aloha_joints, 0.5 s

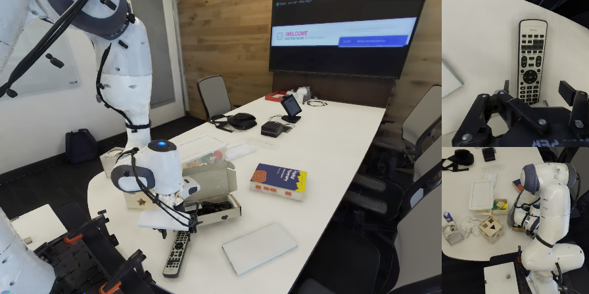R joints -11 39 9 -148 41 188 -78, 363 -58 64, 0 0 -100, -53 85 0, 80. Camera 81 -495 648, 68 57 -45, 63 -78 -3
[-0.184, 0.675, 0.156, -2.584, 0.720, 3.287, -1.358, 0.91]

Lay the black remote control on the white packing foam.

[-0.255, 0.839, 0.200, -2.498, 0.681, 3.373, -1.367, 0.92]
